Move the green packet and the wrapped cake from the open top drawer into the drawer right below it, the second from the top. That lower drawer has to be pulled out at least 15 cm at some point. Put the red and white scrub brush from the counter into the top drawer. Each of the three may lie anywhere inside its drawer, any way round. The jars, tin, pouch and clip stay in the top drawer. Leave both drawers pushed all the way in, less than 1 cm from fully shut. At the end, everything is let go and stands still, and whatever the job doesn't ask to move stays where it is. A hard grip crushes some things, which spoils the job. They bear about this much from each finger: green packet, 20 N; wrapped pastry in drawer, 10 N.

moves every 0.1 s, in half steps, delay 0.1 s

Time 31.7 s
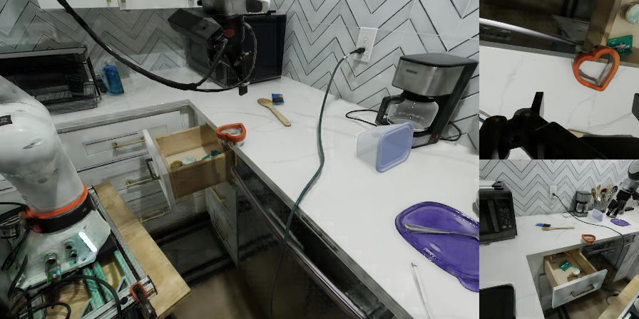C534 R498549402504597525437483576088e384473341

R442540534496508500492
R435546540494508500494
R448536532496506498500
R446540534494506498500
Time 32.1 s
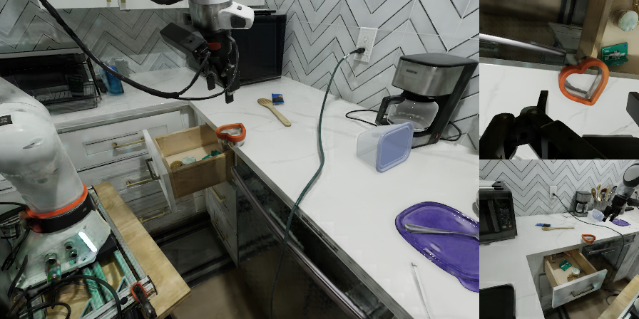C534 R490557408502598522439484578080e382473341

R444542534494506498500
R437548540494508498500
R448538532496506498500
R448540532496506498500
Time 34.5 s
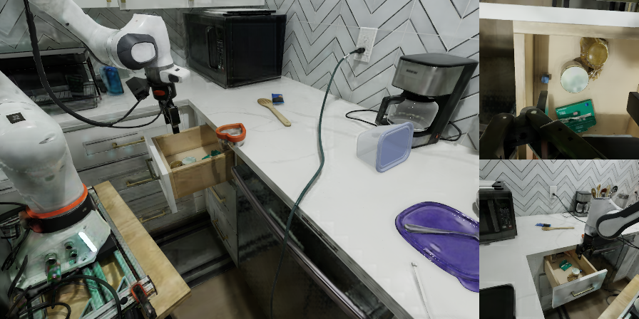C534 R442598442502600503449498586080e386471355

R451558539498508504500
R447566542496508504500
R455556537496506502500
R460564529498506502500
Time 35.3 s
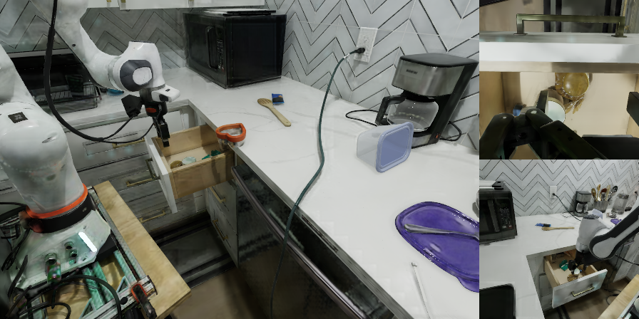C534 R430617449500600501452499588080e395472370

R463538485
R461520481
R457506477
R454498475
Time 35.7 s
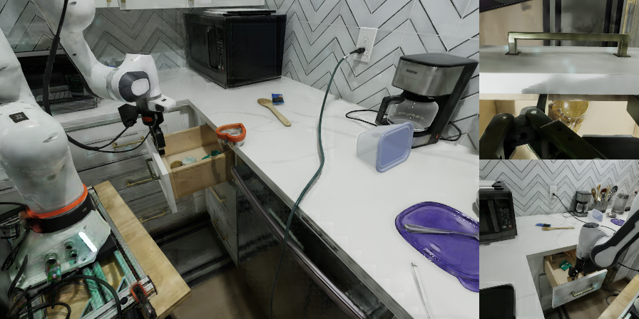C534 R425623448499600501452499588080e398473374

R446494468
R438494466
R438494464
R448494470
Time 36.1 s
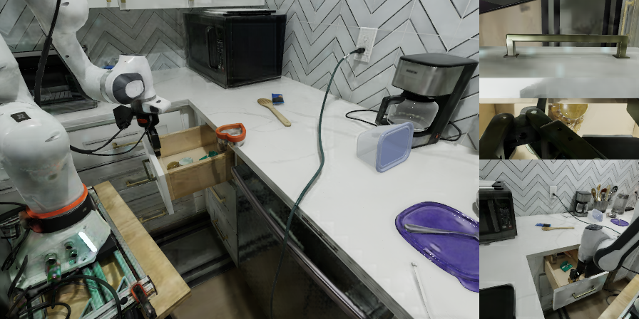C534 R421623446500600501453499588080e396472372

R456494473
R461494477
R465494480
R465494480
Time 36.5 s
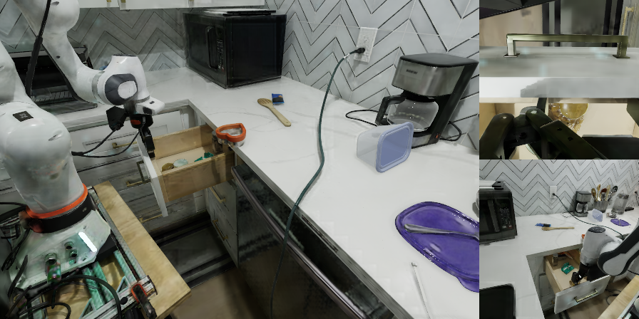C534 R417623444500600501452499588080e393472370

R463494477
R463494477
R467494480
R473494482
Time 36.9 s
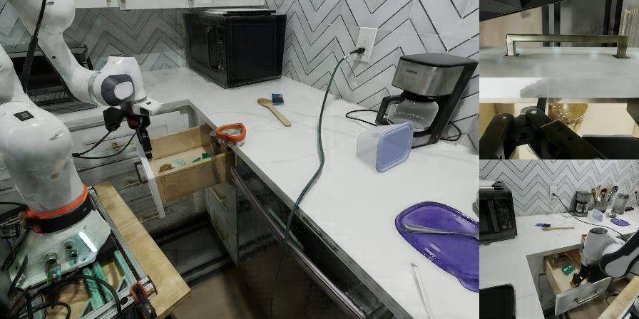C534 R414624442500600501453499588080e392472369

R477494486
R481494487
R483494489
R487494489
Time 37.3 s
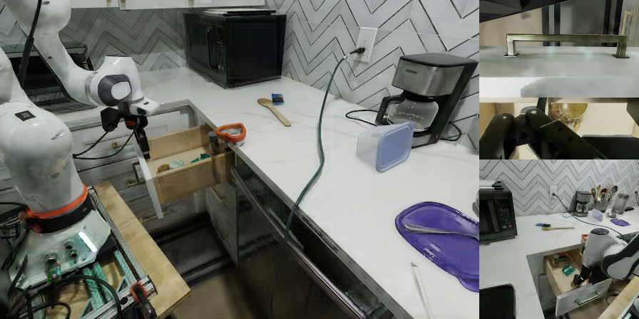C534 R413623442500600501453499588080e391472368

R489496491
R492498493
R496498496
hold
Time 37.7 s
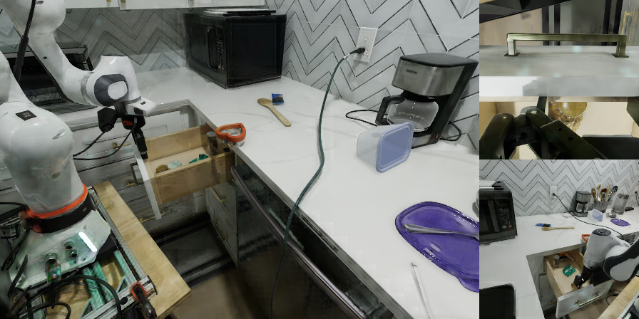C534 R411623441501600502453499588080e390471366

hold
hold
hold
hold
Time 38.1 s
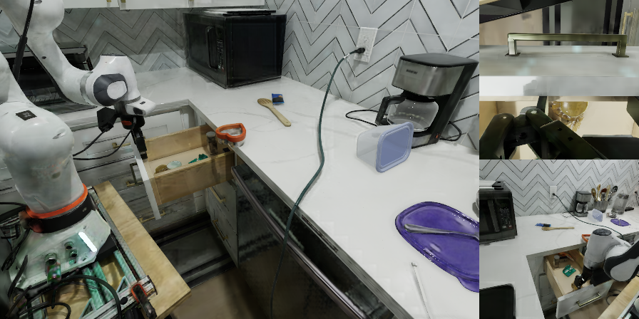C534 R411623441501600502453499588080e389471366

R527494512
R554488526
R566486533
R572514533500502500500
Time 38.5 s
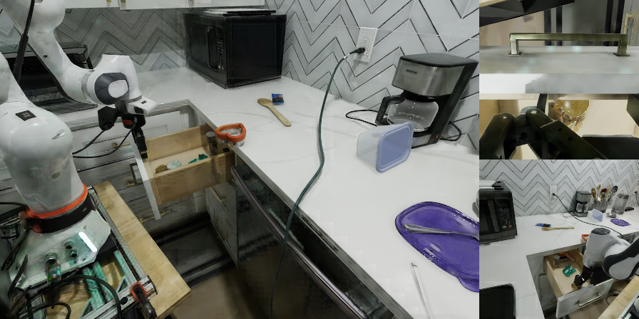C534 R412622441500600500453500588080e390471366

R564540526500504500500
R555562522
R546564525504506500500
R536560529506506500500
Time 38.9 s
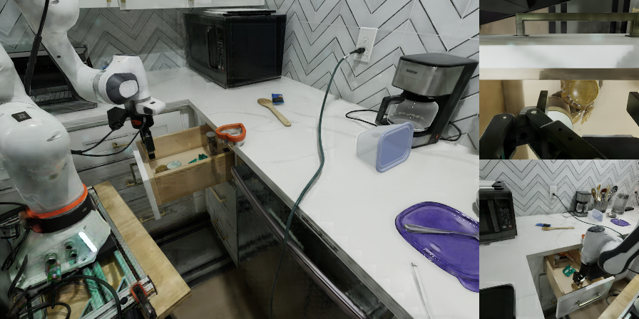C534 R419625441500600498454502589080e394472371

R528554528506504500500
R524546528506504498500
R524538528508502499500
R524534528508502499500
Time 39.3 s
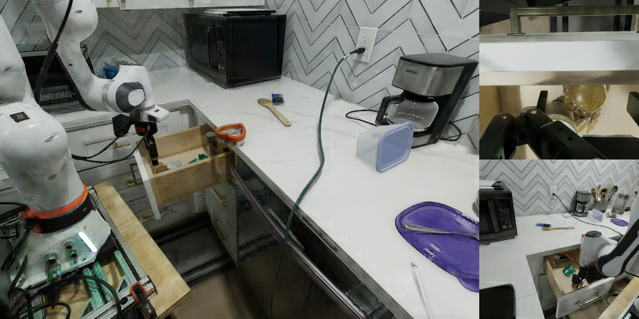C534 R420631441499600496455503589080e400474378

R524532528508502499500
R522530526508502499500
R520530525508502499500
R518526525508502499500
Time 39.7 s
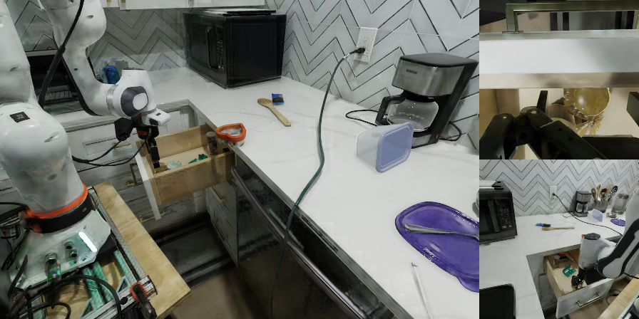C534 R420634441500600496456503590080e404475381

R518520527508502499500
R516514527510502501500
R516510527510500501500
R516508525510500499500
